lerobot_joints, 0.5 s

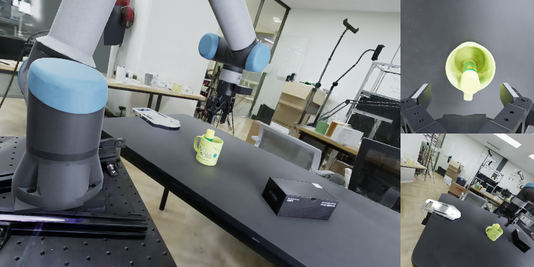R joints -173 -75 110 -126 -90 77, 513 194 142, 1 0 -100, -94 -33 0, 85. Camera -49 -440 349, 59 75 -30, 80 -53 27
{"j1.pos": -173.4, "j2.pos": -74.6, "j3.pos": 110.4, "j4.pos": -126.0, "j5.pos": -90.1, "j6.pos": 77.5, "grip.pos": 100}

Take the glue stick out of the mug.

{"j1.pos": -173.1, "j2.pos": -73.9, "j3.pos": 111.5, "j4.pos": -127.7, "j5.pos": -90.1, "j6.pos": 77.7, "grip.pos": 100}
